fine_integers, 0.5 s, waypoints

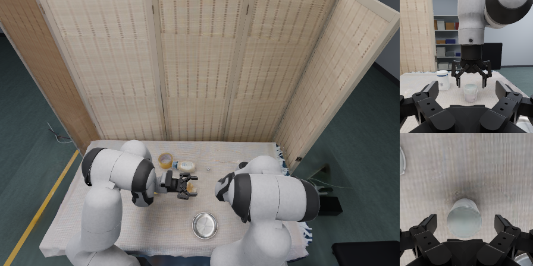R 367 -283 57, 0 0 -100, -100 7 0, 85. L 382 -62 155, 1 -100 0, -100 -1 0, 85. Camera -125 -69 1141, 67 0 -74, 3 -100 3
36703,-28333,5735,21380,-23010,-60,8494,38244,-6170,15531,12093,-12082,12180,8499

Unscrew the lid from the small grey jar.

36925,-28094,5444,21491,-22835,-72,8495,38277,-6166,15493,12075,-12106,12196,8500
